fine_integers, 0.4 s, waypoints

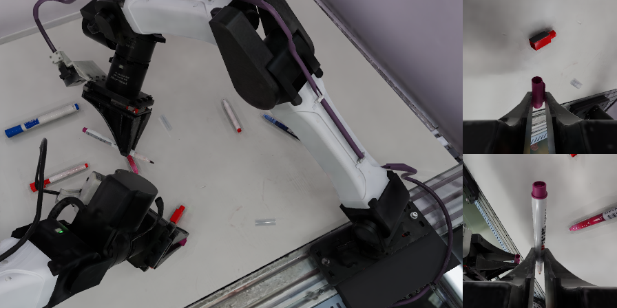R 320 -6 83, -37 61 -70, 49 -52 -70, 9. L 141 -19 57, 33 -44 -83, 32 -78 54, 13. Camera -110 6 718, 45 -23 -86, -46 -89 0
32000,-638,8306,-22195,-8044,1889,914,14065,-1927,5743,25352,5499,3299,1331

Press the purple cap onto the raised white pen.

29738,3665,7843,-21545,-6556,3350,0,16866,-1364,7668,23257,7168,3724,0
